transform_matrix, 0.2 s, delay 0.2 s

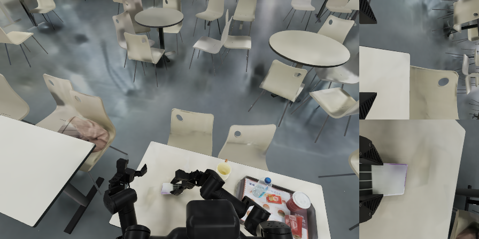R 369 133 32, 2 65 -76, 100 -4 -1, 52. L 489 346 146, 81 -21 -55, -26 -96 -3, 108. Camera -55 78 1170, 66 0 -75, -1 -100 -1
right matrix: 0.031 0.999 0.019 0.369 0.761 -0.036 0.648 0.133 0.648 -0.005 -0.762 0.032; gripper: 0.052
left matrix: 0.524 -0.264 0.810 0.489 -0.168 -0.964 -0.205 0.346 0.835 -0.028 -0.550 0.146; gripper: 0.108

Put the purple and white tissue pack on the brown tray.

right matrix: 0.024 0.999 0.021 0.372 0.763 -0.032 0.646 0.131 0.646 0.001 -0.763 0.058; gripper: 0.050
